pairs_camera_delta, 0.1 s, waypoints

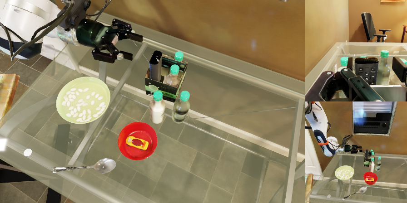R -48 -151 549, 94 32 -15, -35 84 -42, 66. Camera 633, 0 -45 -89

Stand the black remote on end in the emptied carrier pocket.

done
